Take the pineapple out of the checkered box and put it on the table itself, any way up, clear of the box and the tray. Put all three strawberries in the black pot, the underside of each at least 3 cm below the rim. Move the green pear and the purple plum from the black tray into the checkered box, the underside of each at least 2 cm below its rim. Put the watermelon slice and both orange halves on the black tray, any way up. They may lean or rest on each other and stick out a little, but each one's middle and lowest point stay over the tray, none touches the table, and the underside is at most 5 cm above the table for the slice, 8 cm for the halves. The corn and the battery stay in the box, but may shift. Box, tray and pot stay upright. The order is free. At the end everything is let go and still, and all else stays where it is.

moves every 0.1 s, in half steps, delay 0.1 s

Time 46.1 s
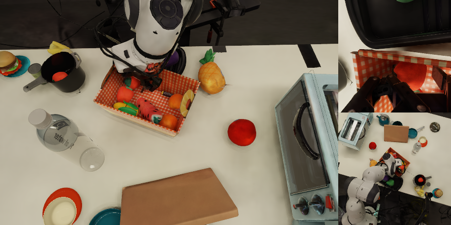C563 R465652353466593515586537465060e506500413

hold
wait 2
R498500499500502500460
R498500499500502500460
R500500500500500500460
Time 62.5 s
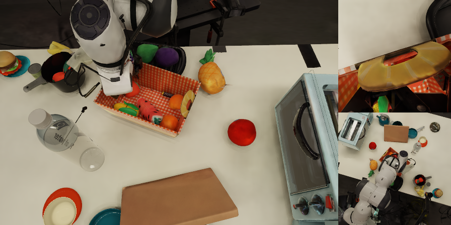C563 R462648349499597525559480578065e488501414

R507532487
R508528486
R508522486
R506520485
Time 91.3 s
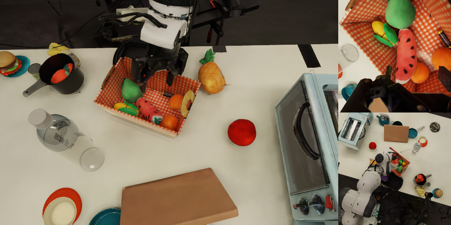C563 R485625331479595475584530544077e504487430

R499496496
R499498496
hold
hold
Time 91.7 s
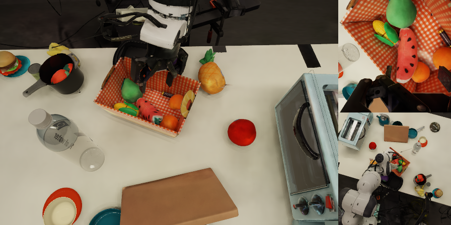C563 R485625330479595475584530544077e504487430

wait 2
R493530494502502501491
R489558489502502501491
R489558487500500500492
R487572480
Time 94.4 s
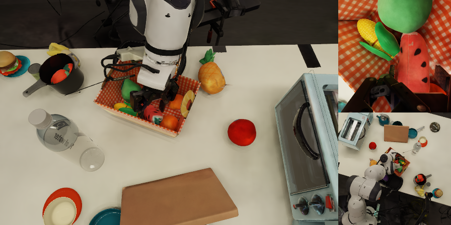C563 R480650324479595475584531545067e505503410

hold
hold
R506502502
R504502501
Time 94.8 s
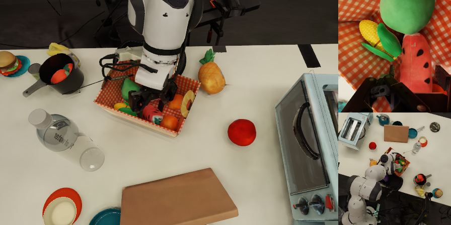C563 R479650324479594475584531544067e504503410

hold
hold
hold
hold
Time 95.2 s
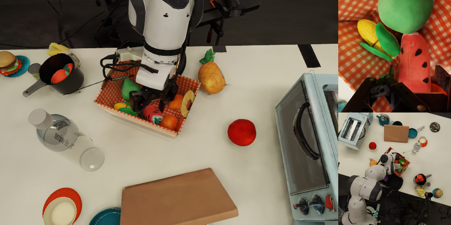C563 R479650324479595475584530544067e504504410

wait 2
R502500501500500500460
R502500501500500500460
R500500500500500500460
R500500500500502500460
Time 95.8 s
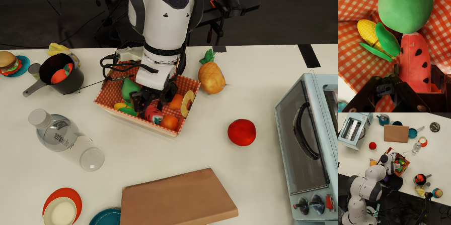C563 R479650324479595475584530544050e504504410

R499500502500502500460
R499500502500502500460
R499500502500502500460
R499500502500502500460
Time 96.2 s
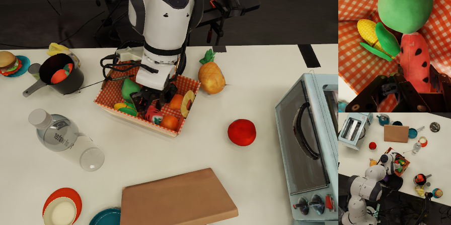C563 R480650324479595475584530544043e504504410

hold
hold
hold
hold
R503474505
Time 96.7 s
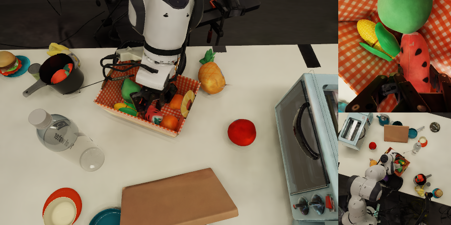C563 R480650324479595475585530544043e504503410

R506448510
R511406520505500503490
R517370531509498506490
R516346556514498508490
R516336579520496510490
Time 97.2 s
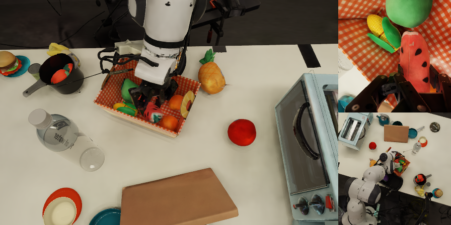C563 R480638324477594476585532543043e504497417

R513378576517496507490
R501398598519496507490
R488414617520494510490
R477436626522494510490
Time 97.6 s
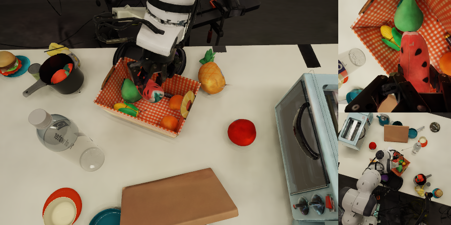C563 R481623331473595482584532544043e504487430

R470446627520494511490
R468456622518492511490
R464468619515492512490
R463474616515492512490
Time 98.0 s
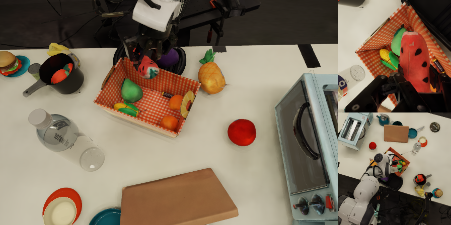C563 R477618347470595490583531547043e503481442

R461478616515492512490
R460484613515494512490
R460490611515496512490
R458494611513496512490
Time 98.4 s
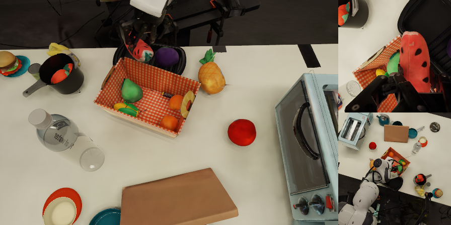C563 R472618361466594497580530551043e501478450

R468492582510496511490
R470508575510498511490
R471524571510498511490
R468540574511498513490
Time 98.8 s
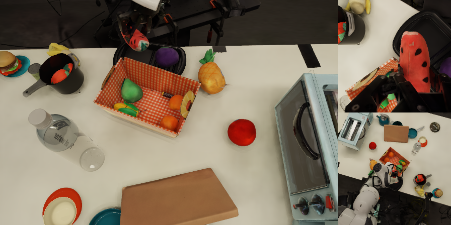C563 R469620373464593502579530554043e500477454

R473530555510498511490
R480546538510498511490
R482562522510496511490
R483582518510496511490
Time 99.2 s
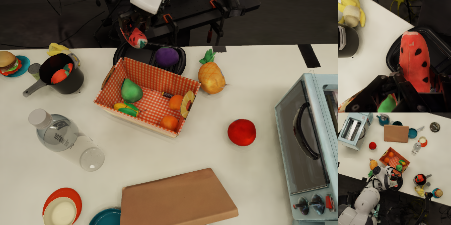C563 R466626381460591507578530555043e500478452

R485590509508496508490
R486586498505496505490
R483574487503496505490
R482550483
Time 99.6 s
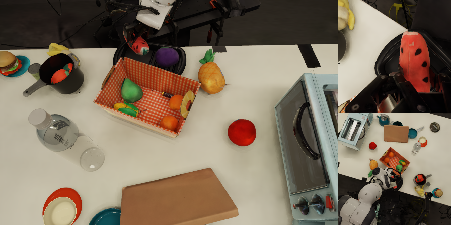C563 R467640385458590511577529557043e500482439

R483540485
R487532486497496503490
R489528489497496503490
R490524491
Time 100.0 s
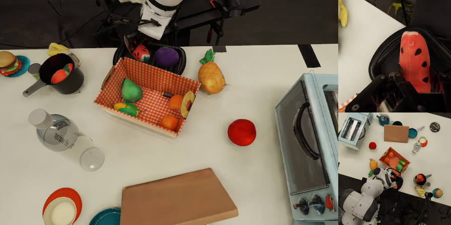C563 R466646385457590512577529557043e501486432

R490518491
R490516489
R490514489
R492516490
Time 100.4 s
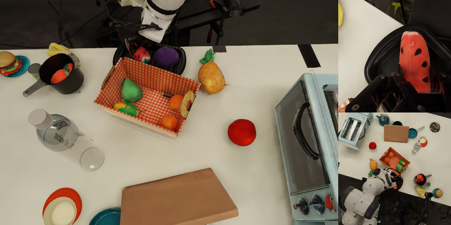C563 R466649386457590512577529557043e501488429

R492516492
R492512490
R490506489
R491502487
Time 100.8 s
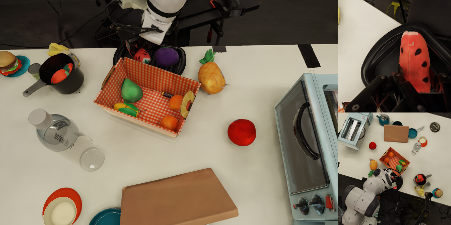C563 R466651386457590512577529557043e501489427

R491498485497496503490
R493498486497496503490
R493498488497496503490
R494498490
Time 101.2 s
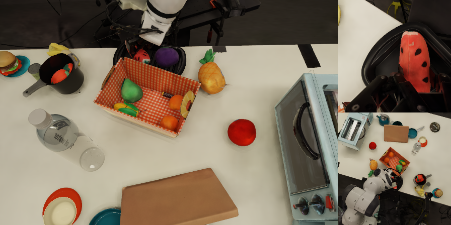C563 R466651386457589511576530557043e501489426

R495500495
hold
hold
hold
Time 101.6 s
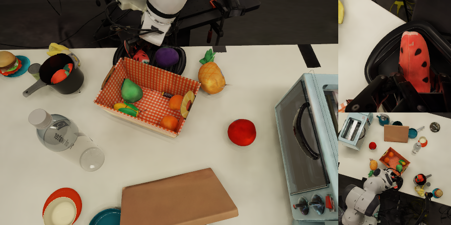C563 R465651385456589510576531558043e501489426

hold
hold
R500500500500500500518
R500500500500500500518
R500500500500500500518
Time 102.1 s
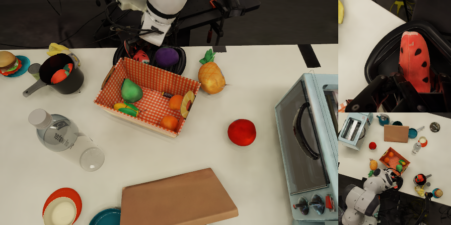C563 R465651385456589510575531558046e501490426

R500500500500500500513
hold
hold
hold
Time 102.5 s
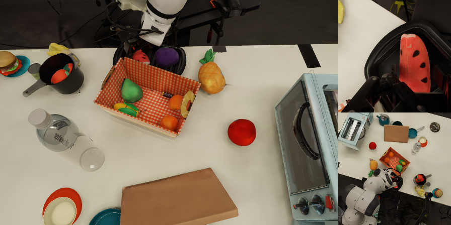C563 R465651385456589510575531558061e501489426

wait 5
R506474500
R513448497
R519420497502492494500
R527398501503482488500
R532392513507472481500
R534394521509464475500
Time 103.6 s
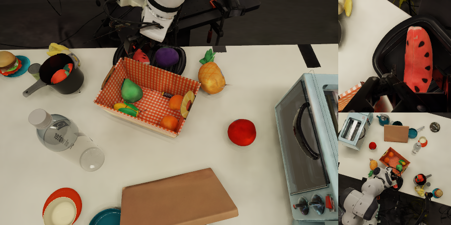C563 R467644380458591506573530561061e501486433

R538402527509460473500
R542410528510456472500
R553422525510454472500
R562430523508454469500
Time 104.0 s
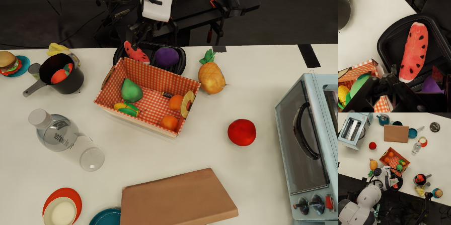C563 R472631378469595501562519576061e500479448

R572444519508454469500
R578456517510454470500
R563470521508466477500
R557484519508468479500
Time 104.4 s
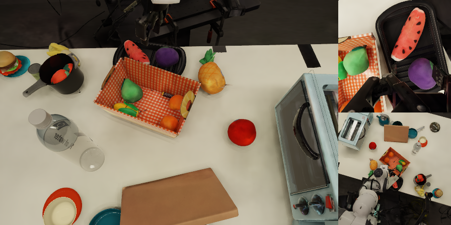C563 R482624377484599498545510589061e500477458

R551494520508472479500
R549498519508472479500
R543498518507478481500
R535504517506482485500
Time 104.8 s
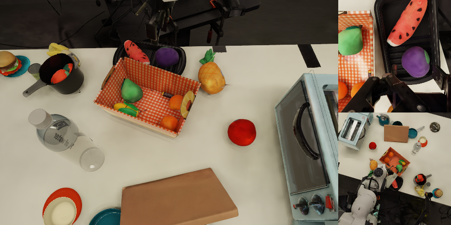C563 R488624376491600497534505594061e500476460

R526508517506486487500
R522514518506486487500
R520518518505488489500
R519520515505488489500
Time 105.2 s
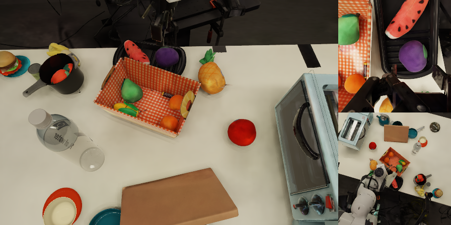C563 R490624376495600498529503596061e500477459

R518522511505488489500
R514516508503492490500
R511510505500494494500
R508506502499496496500
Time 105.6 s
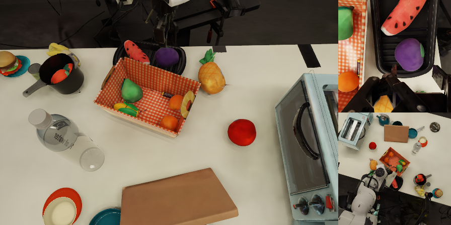C563 R492627378498600500525500597061e501477457

R508502502499496496500
R507502504499496496500
R507502504500496494500
R507502504
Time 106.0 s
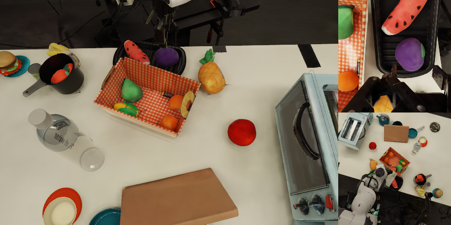C563 R492627377498600500524501597061e501477456

R505502505
R503502505
R503502505
hold
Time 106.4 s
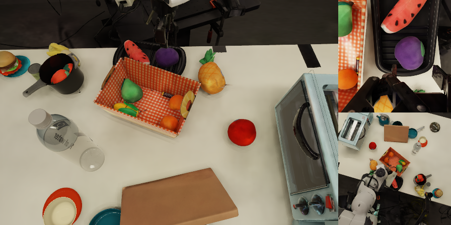C563 R493627378500600500523500597061e501477456

hold
hold
hold
hold
R502528501500496500526
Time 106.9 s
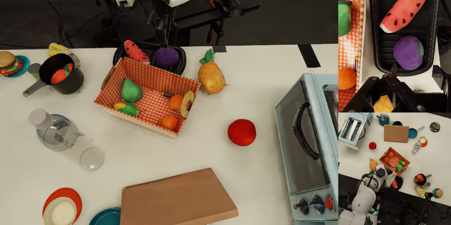C563 R493628378500600500523500597061e501477456

R502558501500492500526
R501560502501492502524
R498578501503492505514
R496582499503492505505
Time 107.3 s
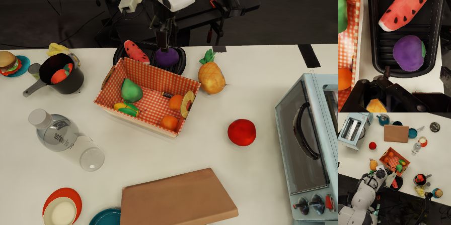C563 R494633379501600499520501598084e503478451

R499580498503492503500
R499562496503494503500
R499554489
R498546485
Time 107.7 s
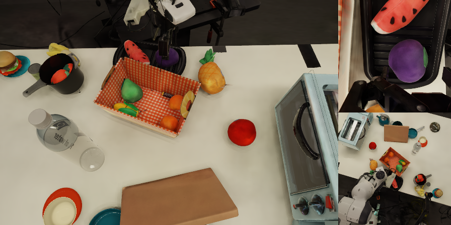C563 R494643380500600499518501598087e507482439

R498542483
R500538485
R500530485
R502526486
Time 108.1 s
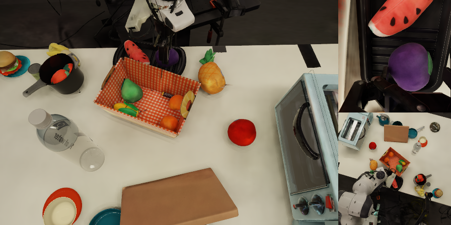C563 R493648380499600500517501599087e508485433

R504524485
R504524485
R506526485
R506524487
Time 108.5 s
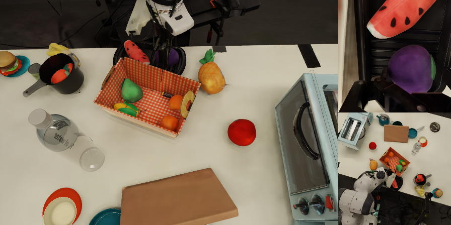C563 R493651380499600500517501599087e508487429

R506518487
R506512487
R506508487
R507508487
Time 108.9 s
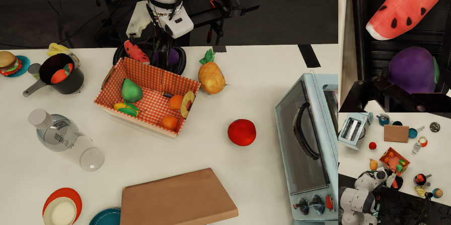C563 R493653380498600500517500599087e508488427

R507506487
R505506489
R504504493
R503504497
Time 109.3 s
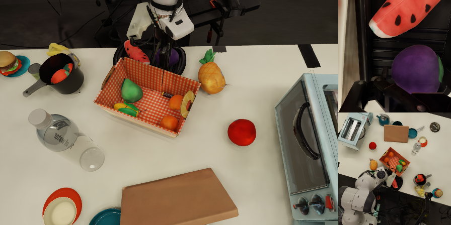C563 R493653378499600500517501599087e507489427

R502502501
hold
hold
hold
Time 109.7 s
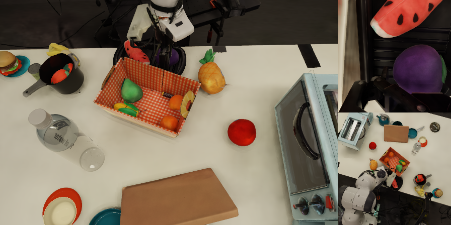C563 R493654378499600500517500599087e507489426

R501498502
R501498502
R501498502
R501498502
R501498502
R501498502501500498460
R501496502500500500460
R502496501500500500460
R502496501500500500460
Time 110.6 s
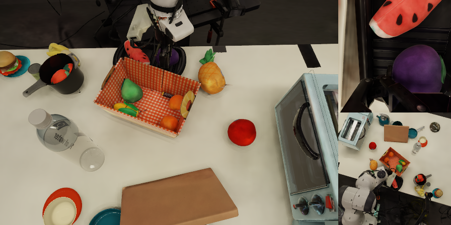C563 R493654378500600500517500599070e507489426

R502496501500500500460
R500496500500500500460
R500496500500500500460
R500496500500500500460
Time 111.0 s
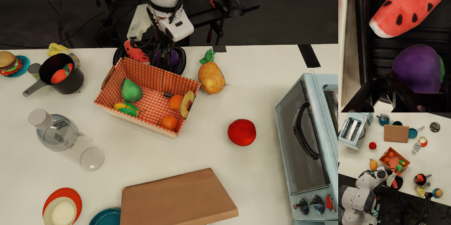C563 R493654378500600500517500599061e507489426

hold
hold
hold
hold
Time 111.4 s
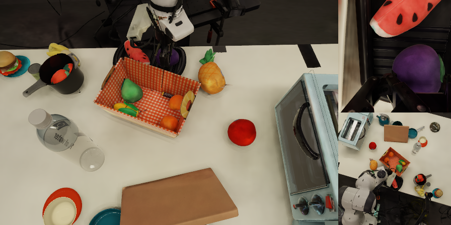C563 R494654378500600500517500599061e507489427

R499472502
R501446502
R502402501501492498490
R506368502501486498490
R504344493502478494490
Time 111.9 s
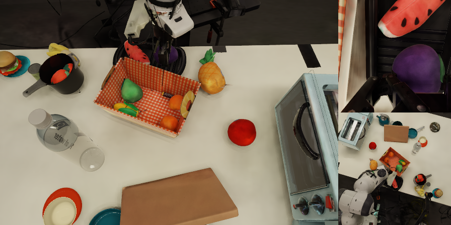C563 R492647377499600502513498599061e507485434

R502334484502472492490
R494350453500468492490
R484366421500464494490
R474412402501464496490
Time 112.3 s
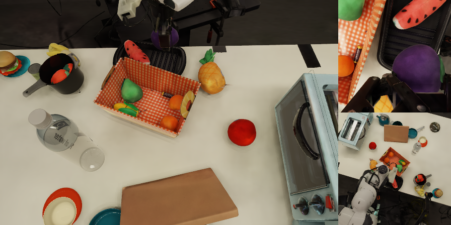C563 R493624373503600503499497600061e501478453

R468454394504468499490
R467486392506470502490
R476508413506478502490
R479532409506478502490
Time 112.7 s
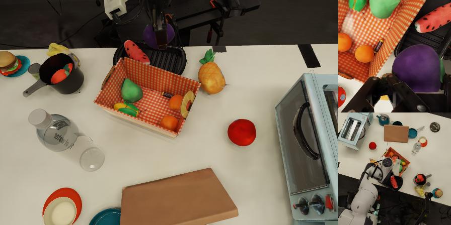C563 R489612359505600504482497598061e501478453

R478546405506478500490
R476552396507476498490
R478548411506480500490
R479566422506480500490
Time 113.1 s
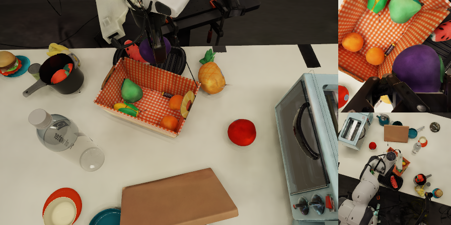C563 R486615349505600506471495596061e504482441

R483584431506478500490
R484600434505476497490
R488586445505480497490
R490596454503480497490
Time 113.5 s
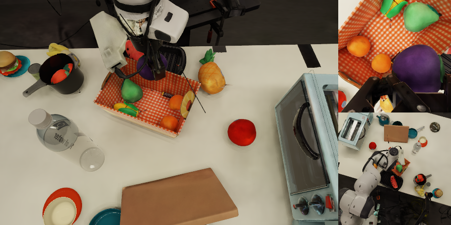C563 R485622343505599509462493592061e506487430

R492600461503480497490
R495604465501480496490
R494590467499484498490
R494584469497492497490
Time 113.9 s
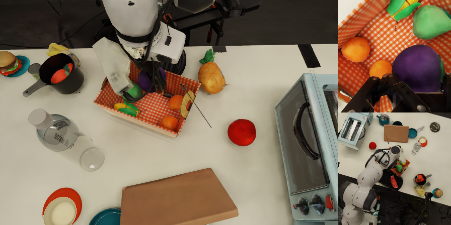C563 R484634341505599514452490587061e507493420

R495576472496496499490
R496570474
R498564477
R498556477
